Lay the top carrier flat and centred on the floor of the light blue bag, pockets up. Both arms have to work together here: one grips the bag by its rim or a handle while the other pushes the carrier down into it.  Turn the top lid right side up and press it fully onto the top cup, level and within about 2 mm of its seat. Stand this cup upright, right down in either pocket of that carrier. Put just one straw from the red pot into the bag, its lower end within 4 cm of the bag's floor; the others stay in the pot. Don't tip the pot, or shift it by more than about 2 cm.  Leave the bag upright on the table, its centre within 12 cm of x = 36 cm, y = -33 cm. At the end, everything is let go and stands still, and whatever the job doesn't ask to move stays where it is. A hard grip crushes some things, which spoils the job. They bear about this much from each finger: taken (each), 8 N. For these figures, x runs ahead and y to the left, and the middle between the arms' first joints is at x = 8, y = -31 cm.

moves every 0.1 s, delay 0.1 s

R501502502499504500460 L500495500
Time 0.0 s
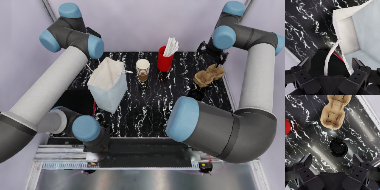C559 R588664394499600497575499434085 L432664394499600499576501435085

R502505504499507500460 L500490500
R504512511497518500460 L500477500
R506518516496527500490 L500464500
R510528525494541500460 L500446499
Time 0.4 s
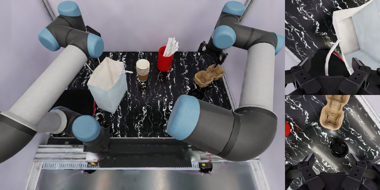C559 R589666396498600496569498427058 L433661395499600500576501435085

R512535532492552500460 L499431499
R515541538491561499471 L496434500497498492470
R516545541490567499471 L493443500494495485470
R516548543489571499479 L490462502491492474470
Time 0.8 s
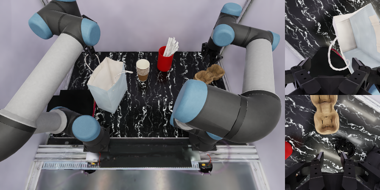C559 R592674404496600491531493405023 L432645395502600499576498435085

R516549545489573500493 L487478503488490466490
R517550545489573500500 L485490504487488461479
R517549545489573500500 L484497505487488459494
R516546541489567500500 L484500505488488461500
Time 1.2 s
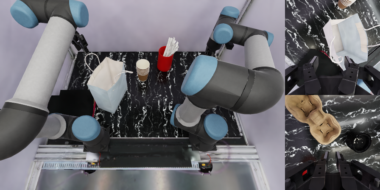C559 R596685415489599487472484405016 L429640395529595490577470443055

R514542538490562500500 L485501506489489464500
R512536532491553500500 L487501505491490469500
R510531527493545500500 L489501504492491474500
R508523520495534500500 L492501503494493481500
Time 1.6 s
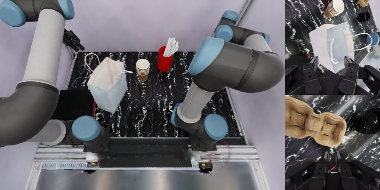C559 R599695423482597486430478432016 L426640396556581486569444454055

R506517515496525500500 L494501502495495486500
R504511510497516500500 L496501502497497491500
R503507506498509500500 L498501501498498494500
R501504503499505500500 L499501500499499497500
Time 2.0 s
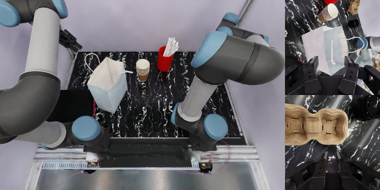C559 R601699427480597487418476448016 L425640397565574486564435458055

R501503501
hold
hold
hold
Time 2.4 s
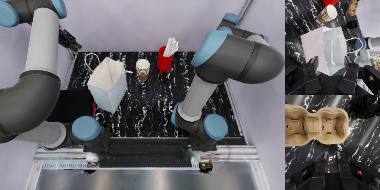C559 R601699427480597487417476450016 L424640397567573486563435459055

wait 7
R501503496 L503503500
R502506492 L506506499
R506516481 L512513497
R510525470 L518519495
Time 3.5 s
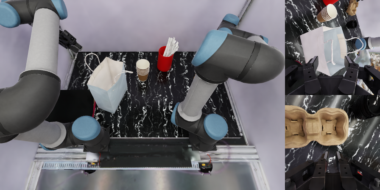C559 R601701426479597487417476450016 L425642397566573485563434459055

R512532463 L522522494
R514537459 L524524494
R510537464 L521520495
R507536470 L517516496
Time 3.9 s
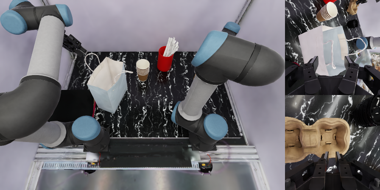C559 R604709417479597487417475450016 L430647395566573485563434459055

R502536479 L511510498501499500460
R498536485 L507506499501499500460
R497531491 L504502499501499500460
R496526494 L502500500
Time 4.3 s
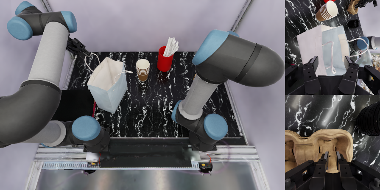C559 R604718412479597487417476450016 L433650395566573486564434460046

R497518497 L502499500500500499460
R498511498 L501498500500500499469
R499506499500500500530 L501498500500500499484
R500502500500500500530 L500499500500500500485
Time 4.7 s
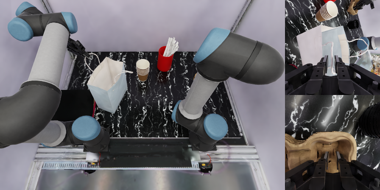C559 R604722411479597487417476450016 L433650395567573486564434460010

R500501500500500500530 L500499500500500500490
R500500500500500500530
R500500500500500500519
R500500500500500500516
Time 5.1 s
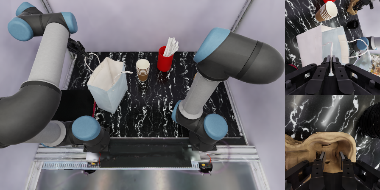C559 R604722411479597487417476450030 L433650395567573486563434460004

R500500500500500500516
R500500500500500500516
R500500500500500500516
R500500500500500500516
R500500500500500500516
R500500500500500500516
R500500500500500500516
R500500500500500500516
R500500500500500500516
R500500500500500500516
R500500500500500500516
R500500500500500500516
R500495500500500500516
R500490500500500500516
R500479500500500500516
